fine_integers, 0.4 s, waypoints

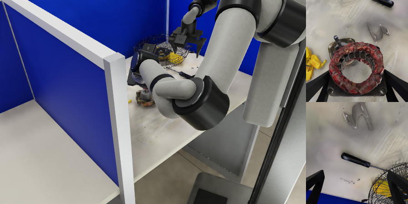R 307 -170 172, 0 0 -100, 100 4 0, 89. L 364 53 151, 8 -69 -72, -99 -13 1, 70. Camera 0 807 715, 33 -71 -62, -91 -42 0
30666,-17025,17158,-21800,-22601,-10,8883,36373,5349,15116,19024,-16589,7545,7007

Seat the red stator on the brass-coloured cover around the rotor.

30490,-16922,17059,-21807,-22598,-5,8883,39516,2774,17913,19841,-12514,11316,2887
